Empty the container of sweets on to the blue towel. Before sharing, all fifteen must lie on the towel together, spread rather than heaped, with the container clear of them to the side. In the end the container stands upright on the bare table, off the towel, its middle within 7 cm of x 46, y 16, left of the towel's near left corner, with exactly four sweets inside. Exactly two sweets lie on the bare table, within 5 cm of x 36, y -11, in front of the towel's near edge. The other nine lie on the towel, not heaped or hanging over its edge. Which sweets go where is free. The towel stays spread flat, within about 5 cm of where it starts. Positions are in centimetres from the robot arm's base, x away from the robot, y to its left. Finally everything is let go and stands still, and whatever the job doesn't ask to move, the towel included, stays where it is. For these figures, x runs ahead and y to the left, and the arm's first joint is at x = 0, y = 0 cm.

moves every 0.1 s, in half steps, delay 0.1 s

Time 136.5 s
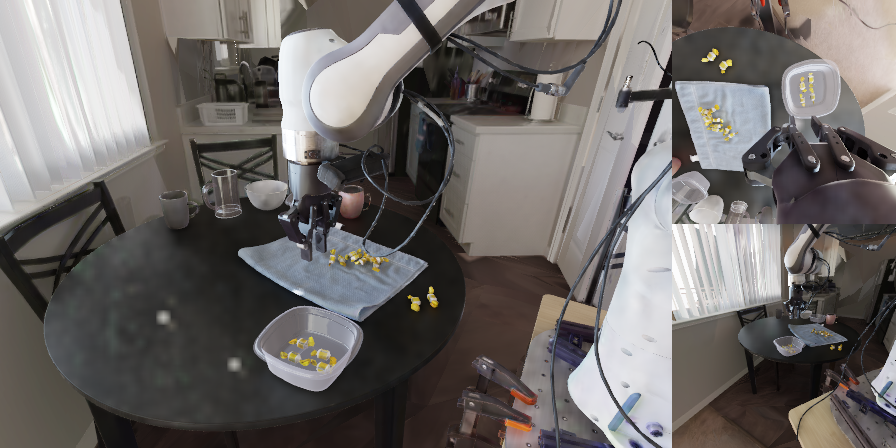C524 R490580394500600501438501421035e588458356

R493506500
R493504500
R494502501
R496500502
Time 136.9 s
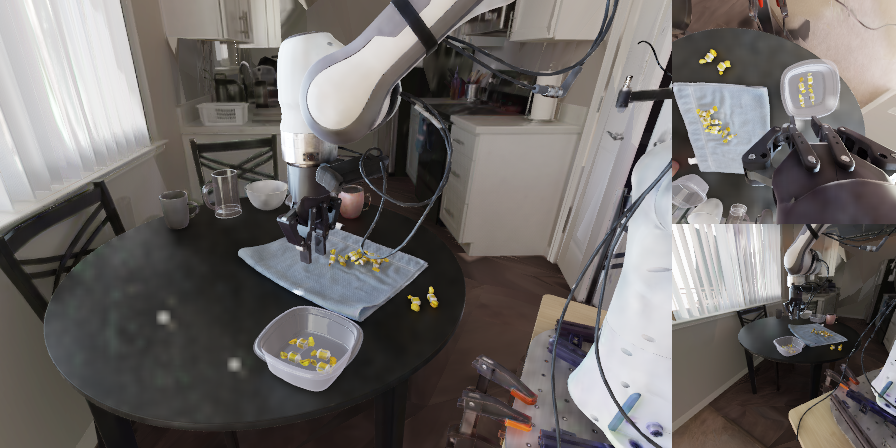C524 R490581393500600500438500422035e588458356

hold
hold
hold
hold
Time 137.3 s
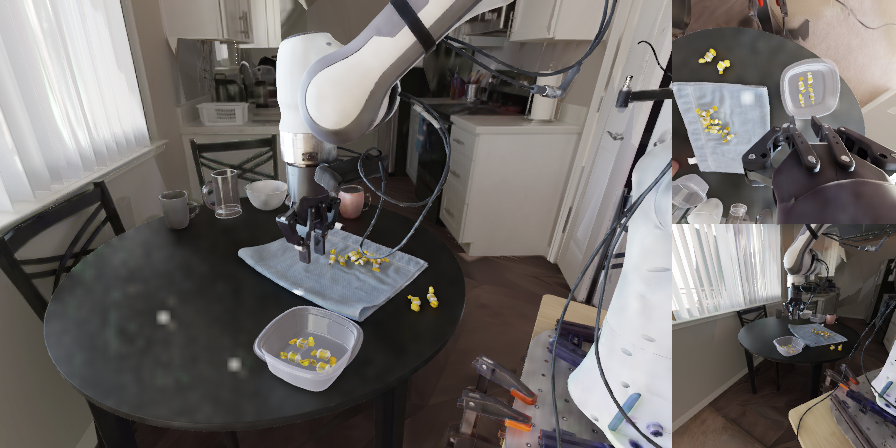C524 R489581394500600500438500422035e587458356

hold
hold
hold
hold
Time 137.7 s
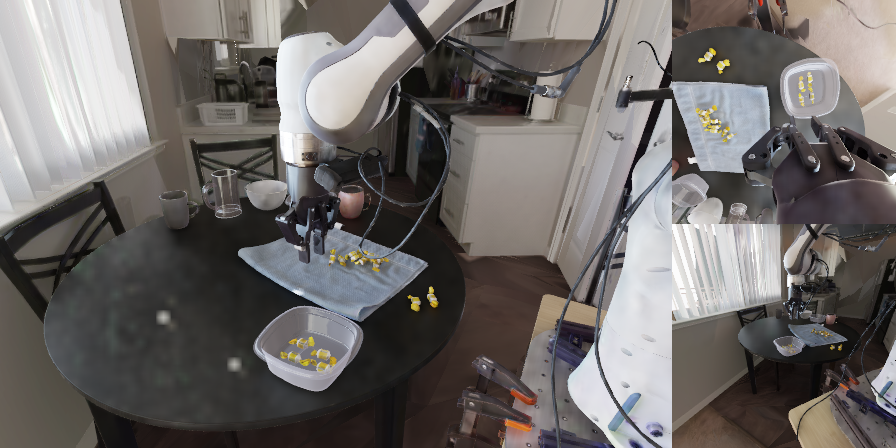C524 R489580394500600500438500422035e587458356

hold
hold
hold
hold
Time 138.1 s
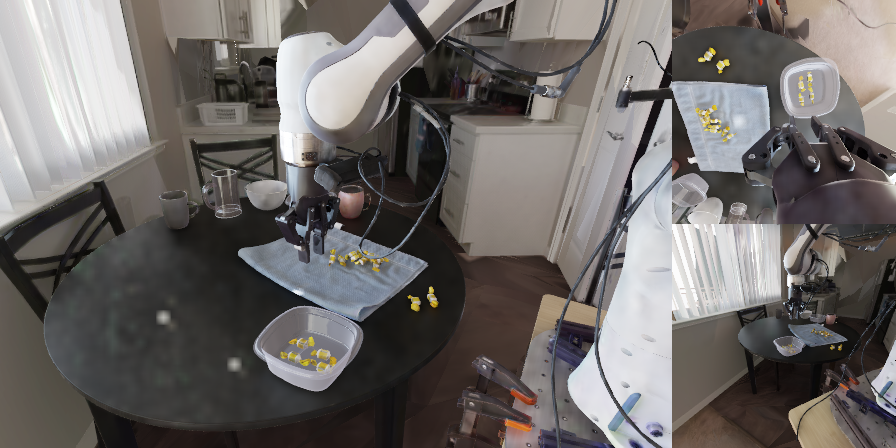C524 R489580394500600500438500422035e587458356

done
